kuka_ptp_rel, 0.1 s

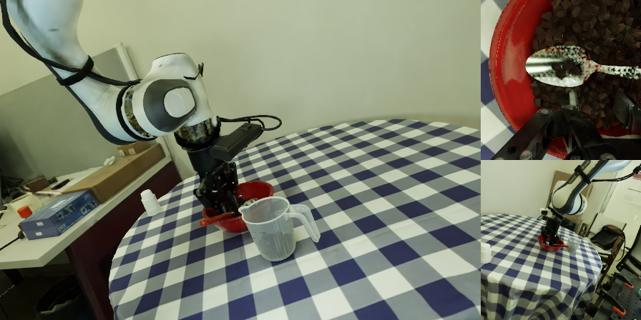R joints 4 35 -2 -120 3 154 -89, 573 24 29, 0 0 -100, -100 1 0, 41. Camera 119 -386 329, 77 56 -31, 47 -82 -32

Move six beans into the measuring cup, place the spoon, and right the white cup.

PTP_REL {A1 0.00, A2 0.01, A3 0.00, A4 -0.01, A5 -0.07, A6 0.00, A7 -0.15}
GRIP(1.5)
